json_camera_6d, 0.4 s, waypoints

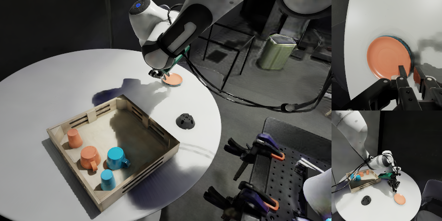R 0 -152 878, 22 44 87, -65 73 -20, 15. Camera 542, 10 -73 -68
{"arm": {"position": [0.000, -0.152, 0.878], "rotation": [0.730, 0.522, -0.442, -0.648, 0.733, -0.205], "gripper": 0.015}}

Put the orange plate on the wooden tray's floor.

{"arm": {"position": [-0.007, -0.132, 0.902], "rotation": [0.737, 0.509, -0.446, -0.630, 0.756, -0.178], "gripper": 0.016}}
